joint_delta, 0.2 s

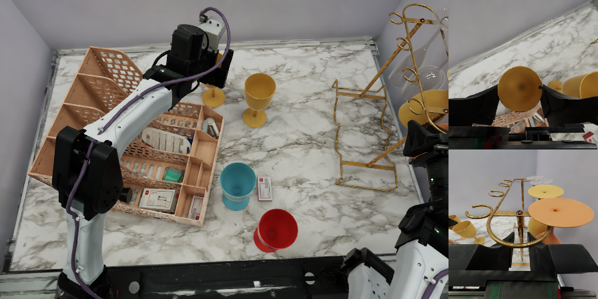R joints -45 41 25 23 -37 7, 277 -428 274, 99 -13 7, -13 -99 -5, 28. L joints -29 130 110 -11 0 0, 557 4 149, 76 -41 -51, -48 -88 -1, 84. Camera 17 -9 797, 40 -1 -92, -5 -100 -1

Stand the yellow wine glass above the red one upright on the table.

R496500496497496497472 L500500498502500500504
